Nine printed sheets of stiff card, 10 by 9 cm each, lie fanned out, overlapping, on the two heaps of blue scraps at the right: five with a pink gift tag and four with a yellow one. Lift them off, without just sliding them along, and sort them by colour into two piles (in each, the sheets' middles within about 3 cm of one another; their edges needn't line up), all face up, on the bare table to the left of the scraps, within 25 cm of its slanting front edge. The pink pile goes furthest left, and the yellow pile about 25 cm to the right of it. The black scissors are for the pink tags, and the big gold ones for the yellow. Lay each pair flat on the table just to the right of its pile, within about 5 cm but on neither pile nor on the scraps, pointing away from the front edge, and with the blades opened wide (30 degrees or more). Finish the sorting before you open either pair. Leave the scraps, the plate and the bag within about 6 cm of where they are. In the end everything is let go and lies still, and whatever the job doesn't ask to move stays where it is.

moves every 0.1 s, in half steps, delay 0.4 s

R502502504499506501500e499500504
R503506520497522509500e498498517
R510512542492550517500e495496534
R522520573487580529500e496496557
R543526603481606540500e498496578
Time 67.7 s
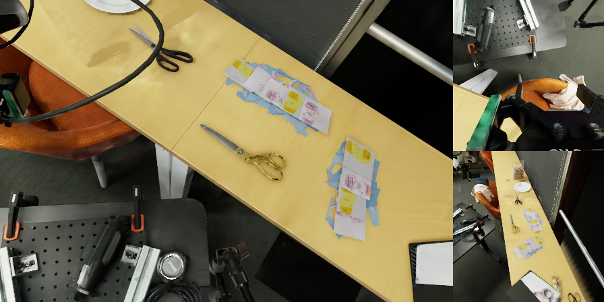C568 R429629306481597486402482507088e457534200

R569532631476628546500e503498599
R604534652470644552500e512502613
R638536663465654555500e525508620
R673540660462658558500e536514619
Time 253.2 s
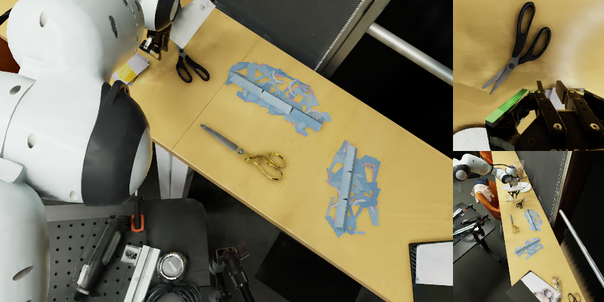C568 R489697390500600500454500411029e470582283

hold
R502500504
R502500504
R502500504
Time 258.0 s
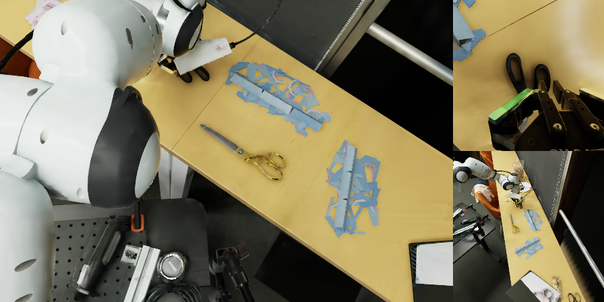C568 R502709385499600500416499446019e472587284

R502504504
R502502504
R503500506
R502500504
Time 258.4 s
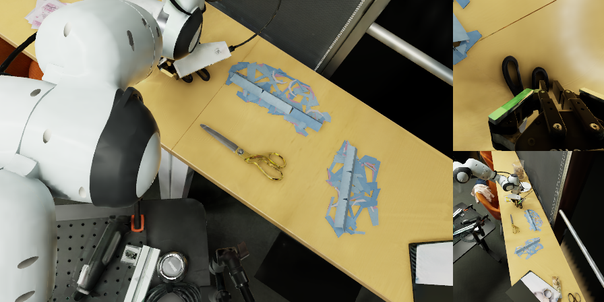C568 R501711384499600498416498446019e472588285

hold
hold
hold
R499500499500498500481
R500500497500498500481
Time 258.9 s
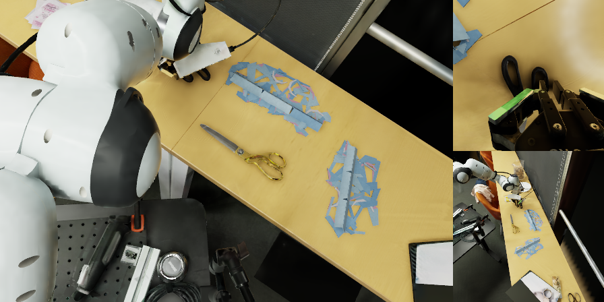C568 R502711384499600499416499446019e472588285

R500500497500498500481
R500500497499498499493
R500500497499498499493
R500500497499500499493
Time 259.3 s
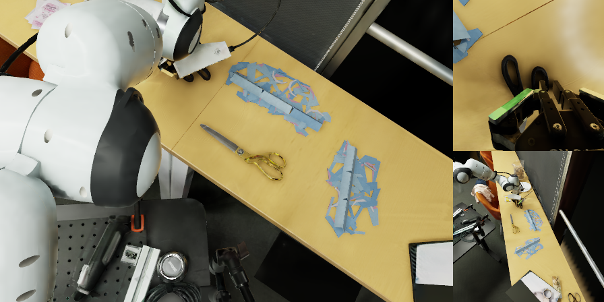C568 R502711385500600500416500446007e472588285

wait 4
R500476497
R500450497
R500426497
R500402494
R500414492
R501436487
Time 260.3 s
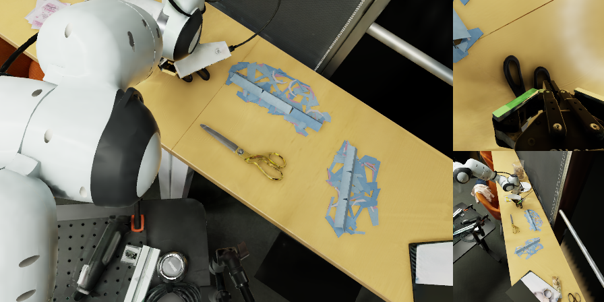C568 R502711385500600500416500446007e472587284

R501462482
R502482480
R502486480
R504484484
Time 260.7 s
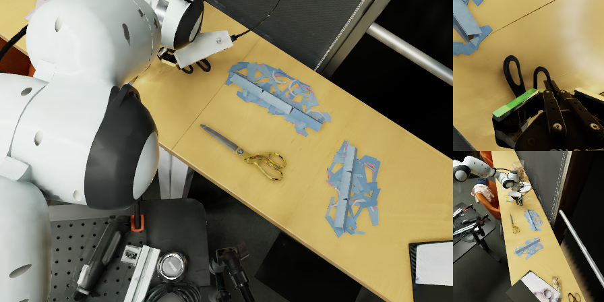C568 R501702387499600501416500446007e472584283

R502482489
R501482490
R501486493
R501494496
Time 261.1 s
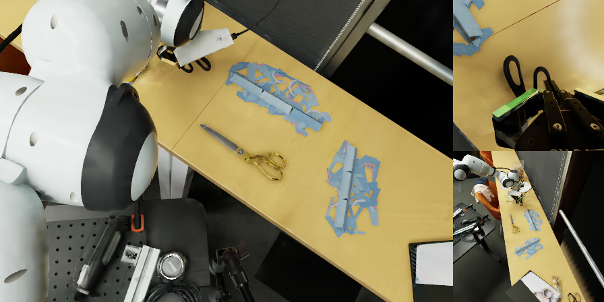C568 R501701386499600500416500446007e471582283

hold
R500506500
R501506501
R502504504
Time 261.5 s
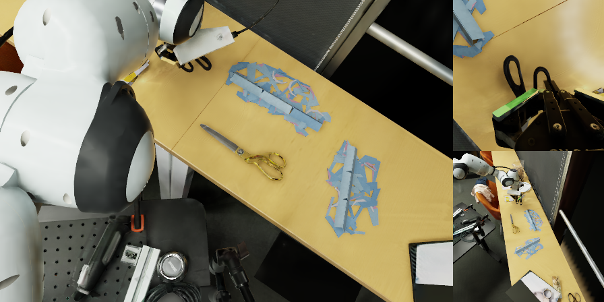C568 R501698385500600500416499446007e471581282

R500504506
R500502506
R500502506
R500502506
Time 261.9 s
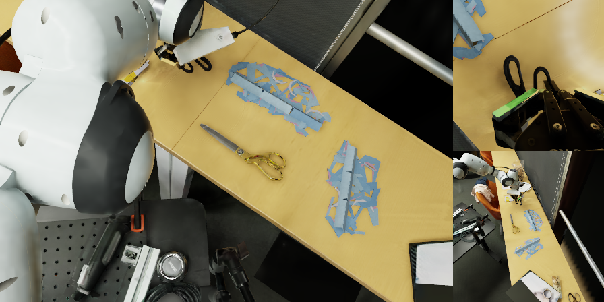C568 R501698384500600499416499446007e471580282

R500502506
R471504508501506501494
R442504509501514501494
R420504510501518501494
R405504507501520501494
R403502504501522501494
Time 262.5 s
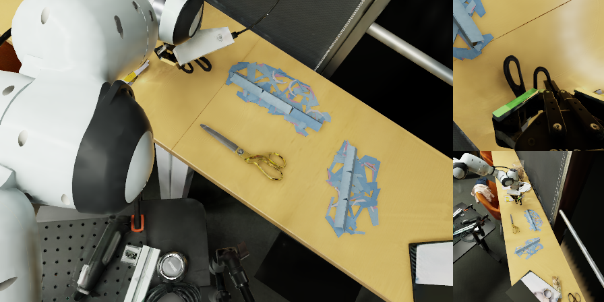C568 R501698384500600499416499446007e470580282

R411500501503522500494
R414498498503522500494
R414494496501524501494
R416492495501522501494
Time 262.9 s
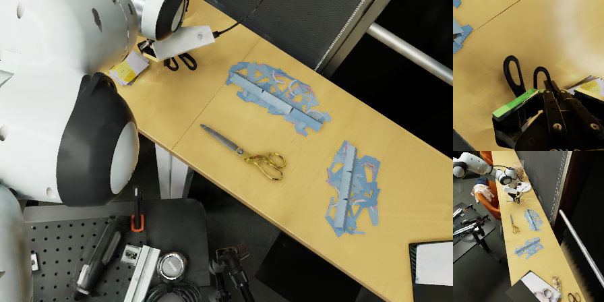C568 R488699386500600498411499455007e465580282

R414492496503524503494
R411492496503524503494
R414492496502524504494
R411494496502526504494
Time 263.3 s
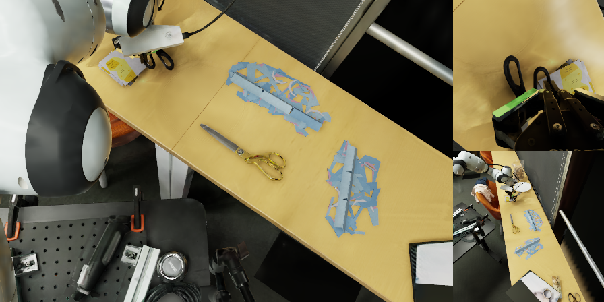C568 R474700387501600498406501465007e459580283

R409494497502526504494
R414494496502526504494
R411494496502526504494
R409496497500526506494
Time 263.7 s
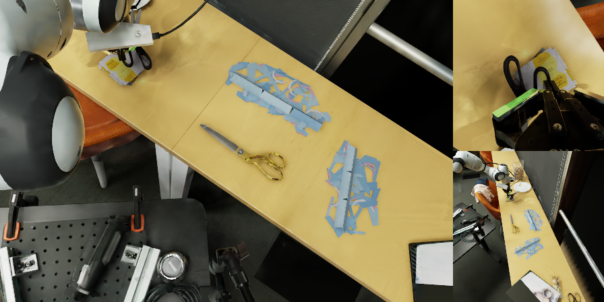C568 R460700387502600499403501476007e452579283

R414496498500524506494
R412502500500526506494
R412506503500528506494
R421510505500526506494
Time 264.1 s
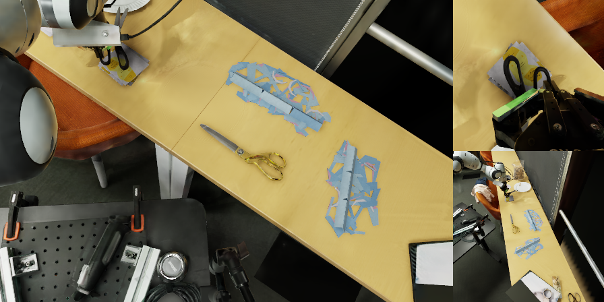C568 R448700388502600499401502487007e447579282

R432522508500516506494
R448534511500510508494
R468534514500506508494
R479538516500504508494
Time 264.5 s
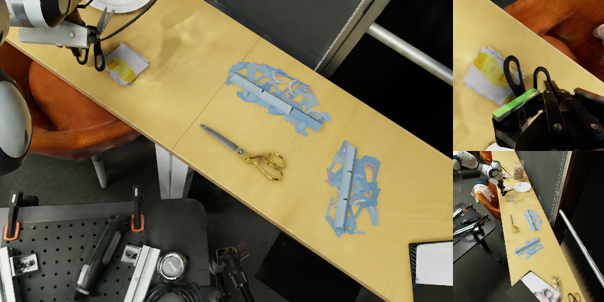C568 R435700387501600500400501500007e441579281

R484538517503502508494
R481536518505502510494
R479534516505502510494
R481528515505502510494
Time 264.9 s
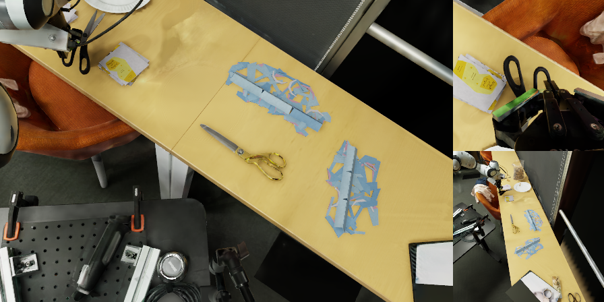C568 R427703386500600499400500505007e438581281

R483526515503500508494
R486524515503500508494
R486526515502500507494
R488526516503500508494
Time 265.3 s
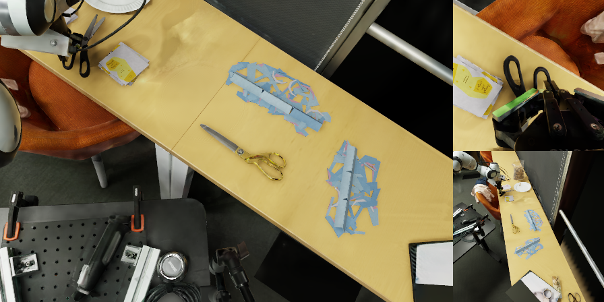C568 R426707386499600500400499505007e438584282

R488522516503502508494
R488518516503502508494
R489514514503500508494
R489510514502500507494
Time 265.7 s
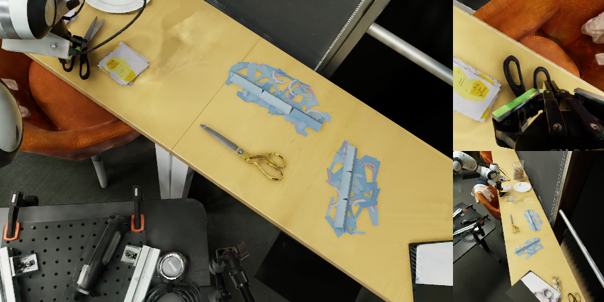C568 R426709386499600500400499505007e437585283

R489510514502500507494
R489510514502500507494
R492510512502500507494
R495510509
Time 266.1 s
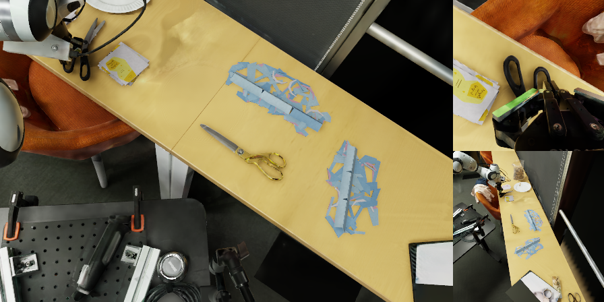C568 R426710386499600500400499505007e437586283

R499506507
hold
hold
R498504496
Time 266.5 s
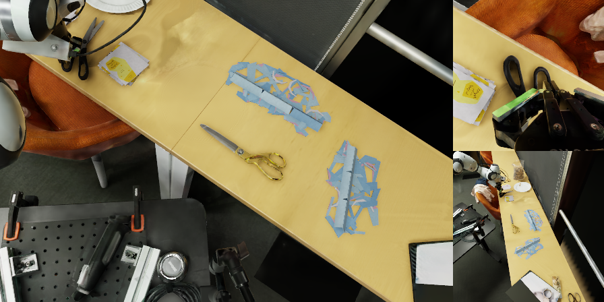C568 R425711388497600501400497506007e438587284

R498504496
R498504496
R498504496
R498504496
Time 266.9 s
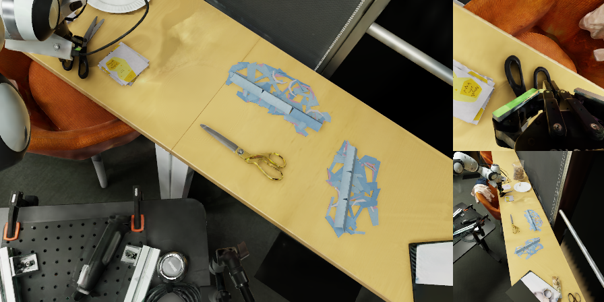C568 R425711389496600501400496506007e438587284

R498504496
R498504496
R500504497
R493502502500514503494
R486500509503528506494
R481500515503540506494
R479500519502546504494
R483502515501536501494
R488504516500534500494
R491506519501534499494
